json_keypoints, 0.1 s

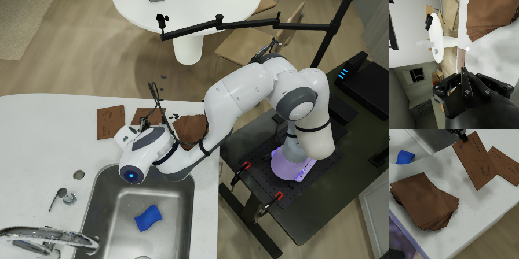R 473 -391 154, -48 -70 -53, 32 42 -85, 2. Camera 681 196 1039, -33 -44 -84, -81 59 1
{"arm": {"points": [530.4, -306.6, 217.2, 469.2, -395.1, 163.2, 476.1, -385.9, 144.6]}}

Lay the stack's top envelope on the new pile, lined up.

{"arm": {"points": [559.2, -340.5, 210.9, 500.5, -432.4, 159.9, 506.0, -424.1, 142.5]}}
